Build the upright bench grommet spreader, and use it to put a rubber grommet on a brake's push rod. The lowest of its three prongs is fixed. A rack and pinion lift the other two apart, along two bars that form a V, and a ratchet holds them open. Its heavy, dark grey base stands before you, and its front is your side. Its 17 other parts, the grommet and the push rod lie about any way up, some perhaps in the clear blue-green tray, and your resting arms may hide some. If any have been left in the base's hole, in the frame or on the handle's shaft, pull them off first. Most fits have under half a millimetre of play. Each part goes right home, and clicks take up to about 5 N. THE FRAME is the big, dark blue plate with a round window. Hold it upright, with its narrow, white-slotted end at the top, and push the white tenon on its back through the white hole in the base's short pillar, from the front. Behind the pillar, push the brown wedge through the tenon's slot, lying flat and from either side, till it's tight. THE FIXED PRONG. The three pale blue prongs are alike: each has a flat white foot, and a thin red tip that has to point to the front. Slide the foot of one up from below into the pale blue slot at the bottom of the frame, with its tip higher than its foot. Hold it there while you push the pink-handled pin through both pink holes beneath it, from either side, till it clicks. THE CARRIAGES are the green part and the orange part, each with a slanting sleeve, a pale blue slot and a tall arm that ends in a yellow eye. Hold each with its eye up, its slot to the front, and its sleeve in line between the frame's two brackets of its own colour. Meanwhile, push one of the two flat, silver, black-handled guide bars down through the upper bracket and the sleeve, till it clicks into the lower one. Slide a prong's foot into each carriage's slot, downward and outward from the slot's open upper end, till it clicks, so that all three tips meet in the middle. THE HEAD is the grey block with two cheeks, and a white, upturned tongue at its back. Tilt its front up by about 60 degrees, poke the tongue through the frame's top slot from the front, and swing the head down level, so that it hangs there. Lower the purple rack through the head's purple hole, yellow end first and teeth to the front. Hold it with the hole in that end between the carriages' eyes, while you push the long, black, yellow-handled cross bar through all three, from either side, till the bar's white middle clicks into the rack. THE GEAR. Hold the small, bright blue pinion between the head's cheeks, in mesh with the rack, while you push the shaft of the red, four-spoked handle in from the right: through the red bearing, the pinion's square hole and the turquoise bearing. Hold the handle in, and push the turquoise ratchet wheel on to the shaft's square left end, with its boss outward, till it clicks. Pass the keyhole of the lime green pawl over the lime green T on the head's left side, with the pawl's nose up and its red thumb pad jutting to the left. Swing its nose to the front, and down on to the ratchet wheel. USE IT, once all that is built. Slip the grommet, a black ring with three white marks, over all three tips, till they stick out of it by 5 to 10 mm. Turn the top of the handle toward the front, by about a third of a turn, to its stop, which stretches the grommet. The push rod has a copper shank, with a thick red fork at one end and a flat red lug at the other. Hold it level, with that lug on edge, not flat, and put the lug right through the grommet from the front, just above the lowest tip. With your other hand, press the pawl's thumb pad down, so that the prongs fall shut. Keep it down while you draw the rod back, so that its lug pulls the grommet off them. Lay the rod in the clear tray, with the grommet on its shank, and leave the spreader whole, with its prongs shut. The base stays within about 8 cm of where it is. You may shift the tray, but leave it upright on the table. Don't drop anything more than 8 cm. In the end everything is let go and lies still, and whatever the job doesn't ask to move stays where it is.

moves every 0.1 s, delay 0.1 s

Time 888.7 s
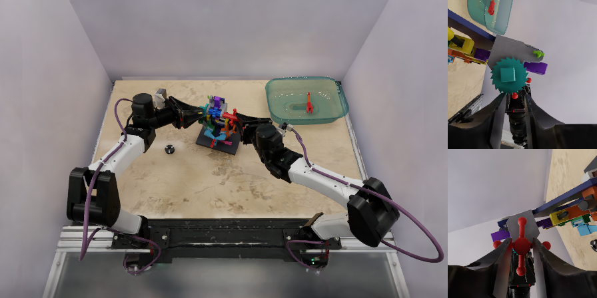C561 R514679380475526593492595471028 L482676383581522554510404525024

R511500487 L450521533501487517500
R514504489499504499500 L451524542502487520500
R516508489498505498500 L453528545503488523500
R516513490497505497500 L454527544502488521500
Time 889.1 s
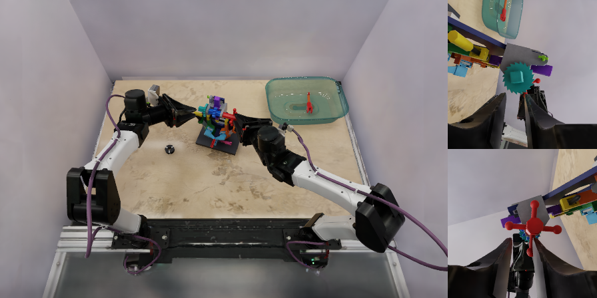C561 R513675376472523593490596473028 L475678386579528555521404519024

R515514493497505496500 L448532546502488523500
R515516497496506496500 L443536546502488526500
R515519499496506495500 L446532543502488524500
R514520499495506495500 L442535542502489526505
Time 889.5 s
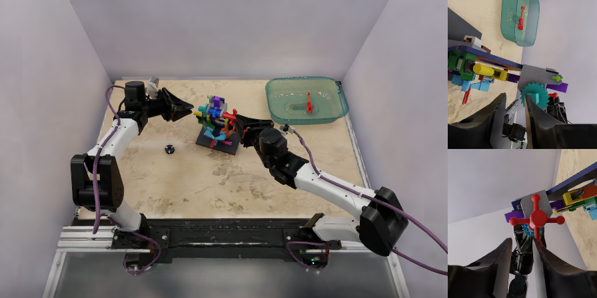C561 R513673374471521593489596474028 L471684394575537554536407512024

R514519499496506495500 L440538539502490527506
R512517499496505496500 L444531534501489523505
R509510500498503497500 L447528528500488519500
R505504500 L444530527500490521500
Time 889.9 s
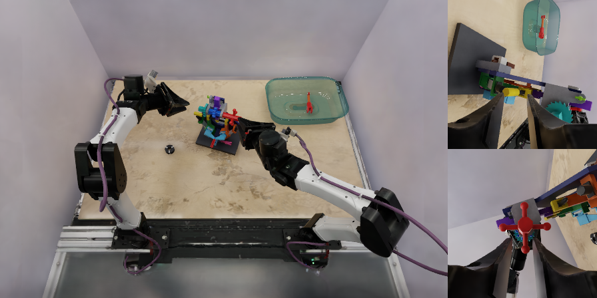C561 R516678374476526594491596472028 L465690402571545555550414506029

R502500501 L438532533502492524500
L441529533501490522500
L444528525499489519500
L442530522499491521507
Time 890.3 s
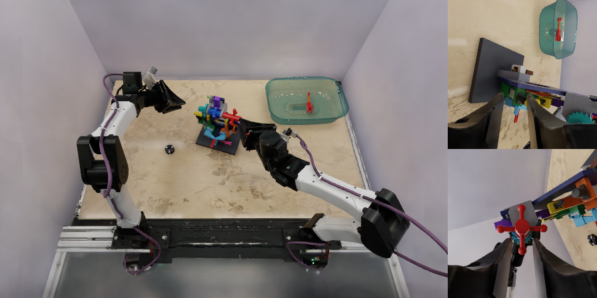C561 R517678374477526594492595471028 L460695407567550555561421499029

L435531528501494524507
L438528527501492522505
L441528520498491519500
L438529517499492520500
